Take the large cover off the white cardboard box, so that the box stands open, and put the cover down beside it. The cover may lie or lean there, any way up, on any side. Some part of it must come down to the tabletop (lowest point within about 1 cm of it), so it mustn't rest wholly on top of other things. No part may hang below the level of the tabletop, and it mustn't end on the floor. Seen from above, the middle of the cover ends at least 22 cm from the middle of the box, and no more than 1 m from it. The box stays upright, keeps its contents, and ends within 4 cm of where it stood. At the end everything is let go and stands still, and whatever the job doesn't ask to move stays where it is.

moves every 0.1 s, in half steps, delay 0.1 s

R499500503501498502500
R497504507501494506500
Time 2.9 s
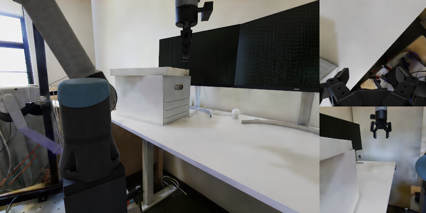C510 R522485392501600500486500401085

R495508515504486511500
R493514523507476519500
R487520533512466528500
R483524542516458535500
R480524552521450543500
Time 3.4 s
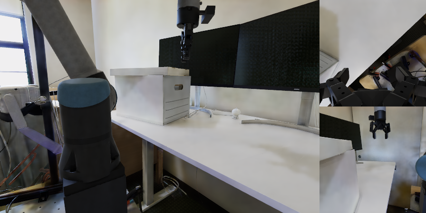C510 R521486395493600503497503400085

R477524560527444549500
R474522566534438554500
R474520574541436557500
R473516579549436559500
R475510583556436560500
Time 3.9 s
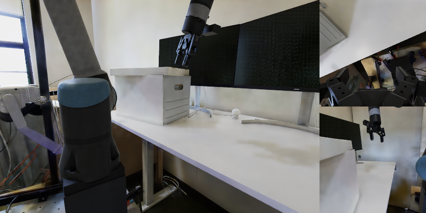C510 R518489404468594511522519404085

R478504588562440558500
R483498589567444558500
R489494590571452558500
R499490592574458554500
R505488590577466552500
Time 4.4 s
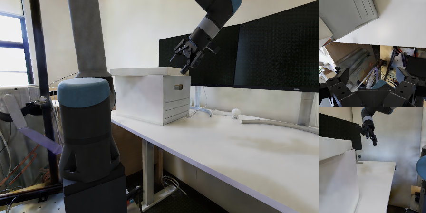C510 R515490417436573523538556426085

R514488590577474547500
R522488587575482544500
R528490583570488540500
R534492580565494536500
R535494575561498531500
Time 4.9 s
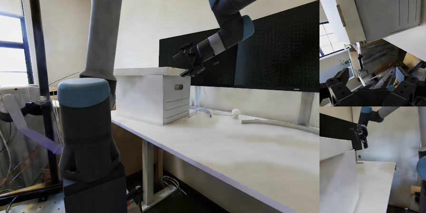C510 R518488431417541537527589463085

R538498568554502528500
R536500560548506523500
R532502551539506519500
R527504542531506514500
R520504530522506510500
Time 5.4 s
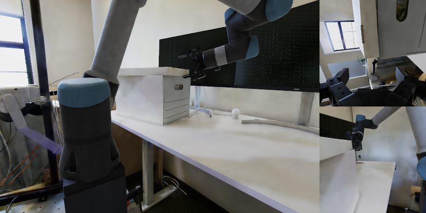C510 R524487440414519546515598488085

R512504521513504506500
R507502512508502505500
R504502507
R500502504
hold
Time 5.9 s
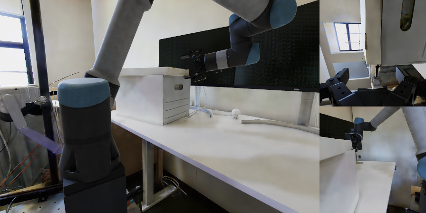C510 R525487442414515549513599493085

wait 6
R496502500
R492502502501500502500
R483504510503500505493
R476506514505500509493
R469508518504500511490
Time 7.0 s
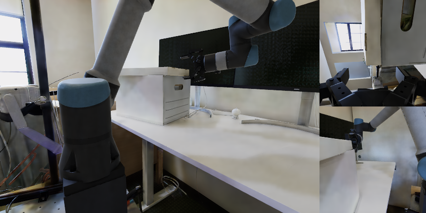C510 R524488443414513549511599494085

R466510520505500513490
R462512522505500513491
R462512522505500513493
R460512523505500513492
R460512523507500512493
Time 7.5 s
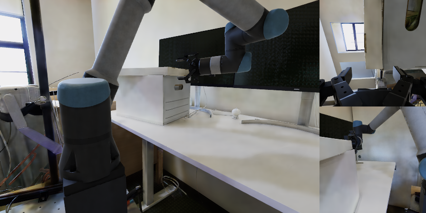C510 R519489446413506549505600497074

R460510523506500510493
R461508521505500509494
R461506521504500507494
R461504521502500503495
R466502518
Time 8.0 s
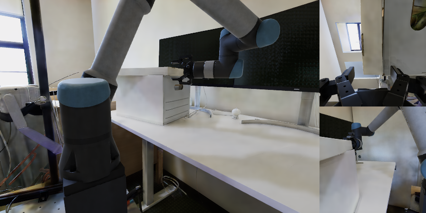C510 R513491450413500549500600500065

R471500515
R480498510
R487496505
R492496502500500500460
R494496501500500500460
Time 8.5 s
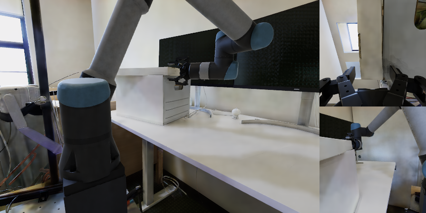C510 R510491452413499549499600500063

R496494500500500500460
R497494499
R497494499500500500460
R499494498502500499463
R500490500502500499464
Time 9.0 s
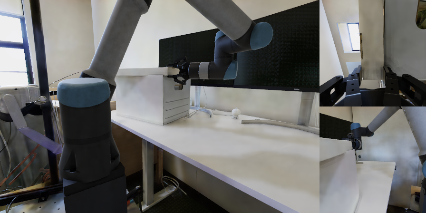C510 R510491452413499549499600499036

R500486500502500499464
R509472495500500500464
R519460489
R537444480
R553434471
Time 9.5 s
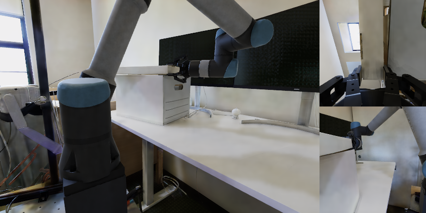C510 R510487451413499549498600500036

R554436470
R551442472
R538460478
R526476485
R515488491
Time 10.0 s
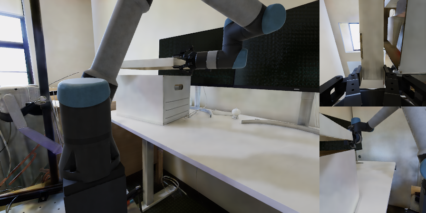C510 R517479448413499549499600500036

R510496494
R507498496
R505500497
R503502498
hold
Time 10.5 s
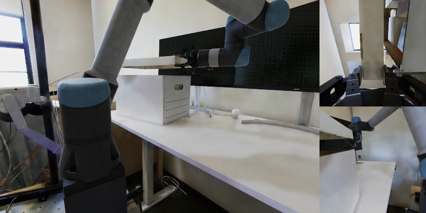C510 R518478447413499549499600500036

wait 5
R509502492
R539502460500506500490
R583506413500512500490
R628508352502518499490
R664510286501526497490
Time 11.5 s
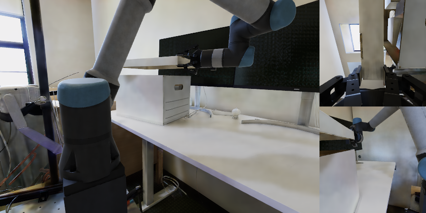C510 R523479442414499551499600500036

R635508315501522497490
R642510269499526498490
R600508324500520500490
R605512273500524500490
R599514225500528500490
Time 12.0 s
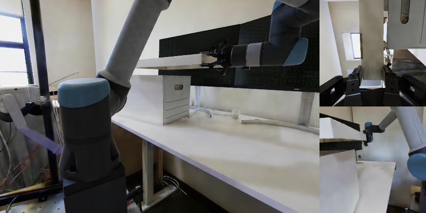C510 R545480410421499562499600500036

R577510268500522500490
R564512232500526500490
R539508303500518500490
R528510276500522500490
R514510269500522500490
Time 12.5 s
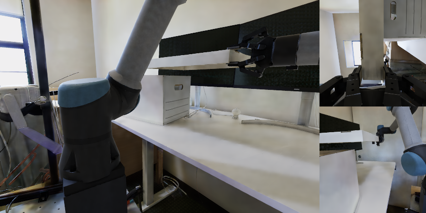C510 R555482377429499570499600500036

R502510273500522500490
R494508310500518500490
R492506370500512500490
R494504422500508500490
R496502458
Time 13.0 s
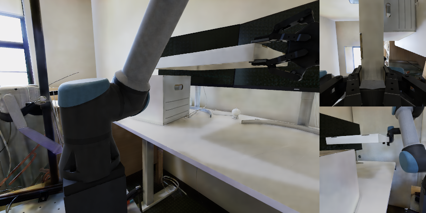C510 R556484348436500577500600500036

R498500480
R499498491
R500498496
hold
hold
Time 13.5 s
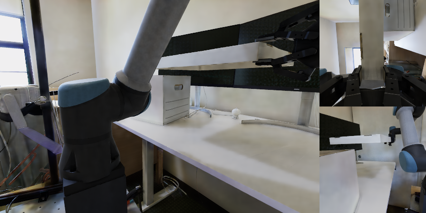C510 R556484344437500578500600500036

R502516499
R507560496498500497490
R510622494494500494490
R512688493490500492490
R509740495487500489490
R503772501486500488490
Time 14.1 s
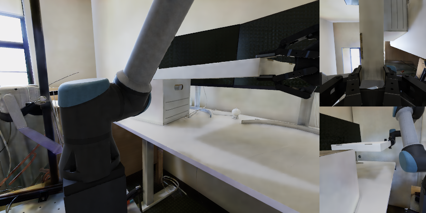C510 R557500343437503578502600497036

R499716503488500491490
R492708507488500491490
R487684510490500492490
R486652511491500493490
R487608510494498494490
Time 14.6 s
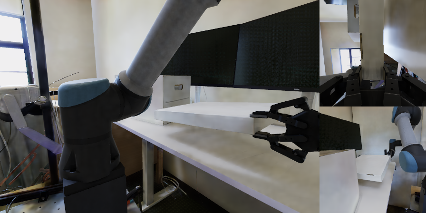C510 R557530343438511578507599491036

R491566508
R494536506
R496518505
R498508504
R498504504
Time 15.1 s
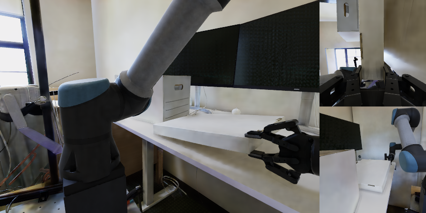C510 R556540343438514577509599489036

hold
hold
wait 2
R500502500
R500506500498502501490
R501516502493502497520
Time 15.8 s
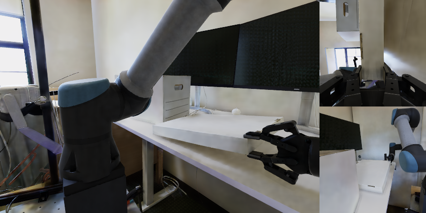C510 R556541344437514577509599489036

R499524503489502493520
R497530507479502484533
R495534508470502476533
R493534511463502469540
R493534511458500464526
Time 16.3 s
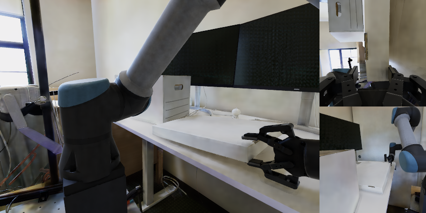C510 R555545345439523576514597482059

R494530510453500460520
R495526508450500460516
R503520498455500464510
R510514489463500469507
R518506480472500477500
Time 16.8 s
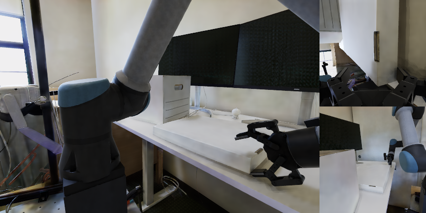C510 R554550346446552566532585459085

R525502471482500485500
R521498473489500490500
R527480468494500494500
R532464460497502495500
R540436450
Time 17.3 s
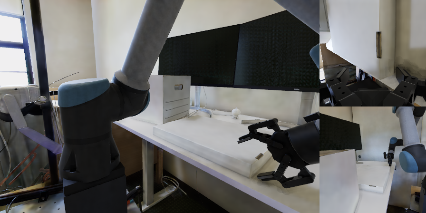C510 R556551343449560562537580453085

R545414443
R545410446
R540414450
R530436464
R520456474
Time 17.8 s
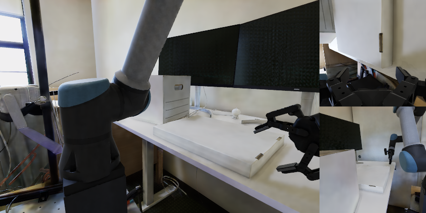C510 R562541336450560562537580453085

R511472484
R507482489
R505488492
R502494496
hold
